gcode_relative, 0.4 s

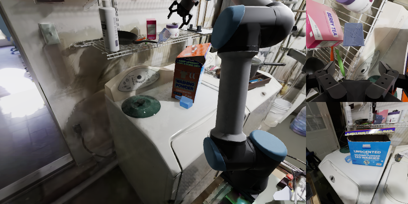R 725 -210 436, 52 19 -83, -72 -42 -55, 85. Camera -19 537 558, 64 -51 -57, -61 -79 2

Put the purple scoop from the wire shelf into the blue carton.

G91 G1 X25.0 Y-22.2 Z-1.1 A1.4 B-2.2 C-1.0 S84.9
